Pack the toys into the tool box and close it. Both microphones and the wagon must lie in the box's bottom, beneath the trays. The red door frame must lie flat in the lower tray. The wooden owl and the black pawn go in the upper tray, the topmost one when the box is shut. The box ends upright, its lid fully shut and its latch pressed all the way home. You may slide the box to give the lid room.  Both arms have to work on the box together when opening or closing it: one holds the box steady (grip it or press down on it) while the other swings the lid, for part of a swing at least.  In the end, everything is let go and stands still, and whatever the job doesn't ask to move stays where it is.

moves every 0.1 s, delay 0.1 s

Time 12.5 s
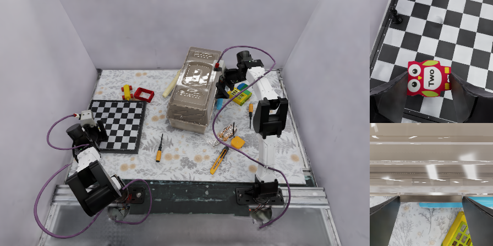C559 R535702422426564521527500596092 L387719374483550585598498521060

L492508502504498503490
L491503503504498504490
L491499504505498504490
L491498504505498504490
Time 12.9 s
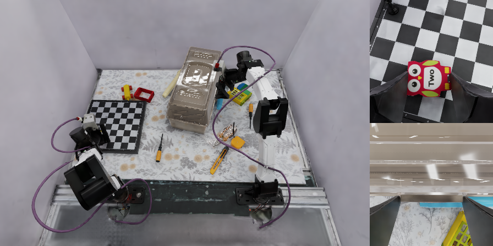C559 R535702422426564521527500596092 L387724373483550585598498521060

L491500503504498503490
L492501502503498503490
L492499502503498503490
L492497502503498503490
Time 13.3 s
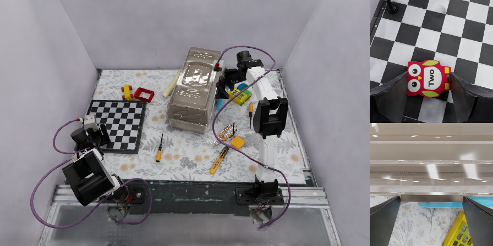C559 R535702422426564521527500596092 L387726374482549585598498521060

L493495502503498503490
L493495501503498502490
L494495500502498502490
L494496500502498502490
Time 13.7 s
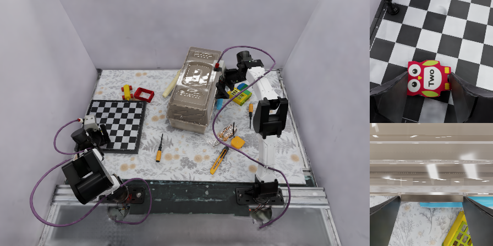C559 R535702422426564521527500596092 L386726374482548586598499521060

L495496500
L496496500
L497497500
L499498500
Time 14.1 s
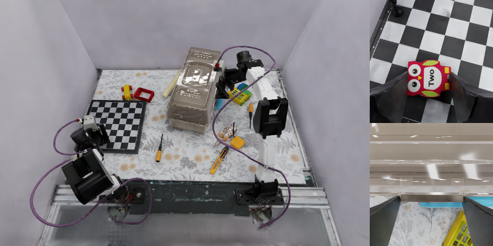C559 R535702422426564521527500596092 L385726374480547586597500523060

hold
hold
hold
R499499500501499500478
R498498500500499500478
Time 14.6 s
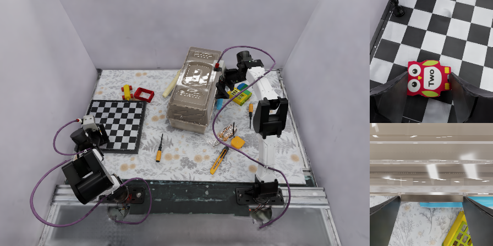C559 R535702422427565521527500596089 L385725374479547586597500523060

R498498499500499500483
R498498499500500500483
R502498498502500508483
R505498497504500515490
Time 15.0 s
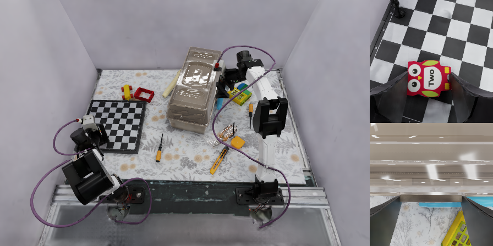C559 R535702422427565521527500596088 L385725374479546586597500523060

R506498496505499521490
R505498496506499525490
R506499496506499525490
R506499496507498526490
